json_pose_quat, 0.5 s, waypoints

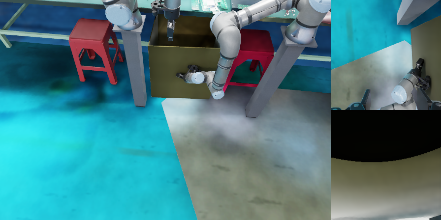R 108 135 255, 61 34 -71, -1 -90 -44, 88. L -125 223 825, 0 0 -100, 100 0 0, 67. Camera -1091 153 1555, 56 5 -83, 11 -99 1
{"right": {"position": [0.108, 0.135, 0.255], "rotation": [0.210, -0.922, 0.077, -0.316], "gripper": 0.088}, "left": {"position": [-0.125, 0.223, 0.825], "rotation": [0.001, -0.709, -0.705, 0.001], "gripper": 0.067}}

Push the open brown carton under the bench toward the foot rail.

{"right": {"position": [0.104, 0.134, 0.254], "rotation": [0.209, -0.922, 0.077, -0.315], "gripper": 0.087}, "left": {"position": [-0.125, 0.223, 0.824], "rotation": [0.000, -0.709, -0.705, 0.000]}}
